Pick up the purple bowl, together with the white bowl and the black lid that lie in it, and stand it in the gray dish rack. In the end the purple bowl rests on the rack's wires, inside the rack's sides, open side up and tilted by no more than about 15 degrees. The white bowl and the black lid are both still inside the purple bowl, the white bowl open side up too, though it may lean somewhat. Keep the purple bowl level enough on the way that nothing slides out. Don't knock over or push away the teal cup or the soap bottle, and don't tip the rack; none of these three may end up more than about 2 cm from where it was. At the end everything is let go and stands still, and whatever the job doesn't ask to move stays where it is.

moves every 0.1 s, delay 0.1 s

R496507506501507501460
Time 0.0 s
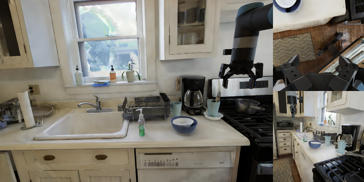C513 R604536387499600503597502476085

R493515513501514502460
R487527523502521504460
R481538532502525504490
R475551542502528505460
R470561551502529505460
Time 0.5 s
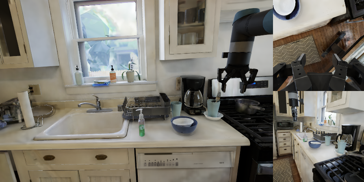C513 R602540392497600506592505462051

R466569557502529505472
R464574560502529505472
R463576562502529505482
R462578562502529505500
R463576560502529505500
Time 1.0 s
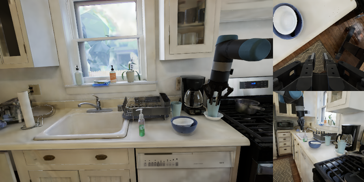C513 R592560410495599510576511436017

R464574558502529505500
R468567552502529505500
R471560546502529505500
R477549537503529505500
R481540530503529505500
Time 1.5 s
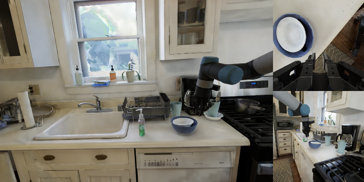C513 R583580428493599515552516416017

R488527520502522504500
R492518512501515503500
R496511505500509501500
R498507501500504501500
R499504499
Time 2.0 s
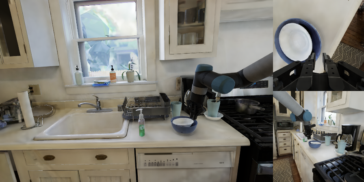C513 R579587434493598519533520408017

R499503499
R500503498
R500503498
R500502498
hold
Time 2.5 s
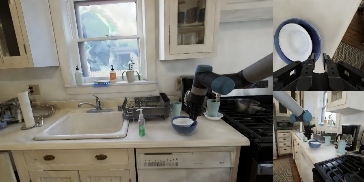C513 R579588434493598519532520407017

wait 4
R502506502
R504513504500501499500
R506525506
R508536509
R508543510
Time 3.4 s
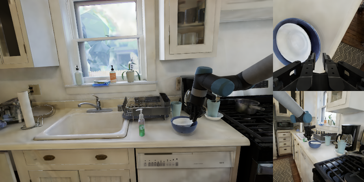C513 R579591434493598519532520407017

R506548510
R505542508
R503536507
R502528505
R502521504
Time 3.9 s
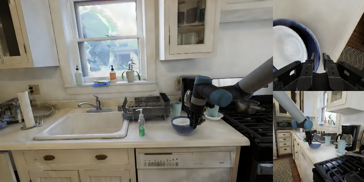C513 R580603436494598519532520407017

R502515503
R502511503
R502506502500500500483
R502503502500500500483
R502501501500500500483
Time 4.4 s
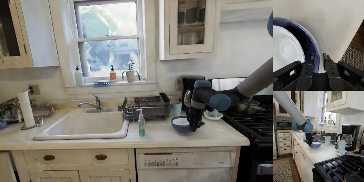C513 R580608437494598519532520407017

hold
R501500501500501500494
R501500501500501500494
R501500501500501500494
R501495501
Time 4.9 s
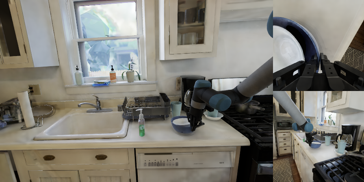C513 R581608437494598519532520407005

R500489501
R497477502
R493465503
R483450507
R474438509
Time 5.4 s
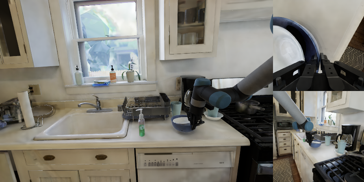C513 R580605437494598518531519407005

R465426512
R458417513
R452413518
R447412522
R441420533
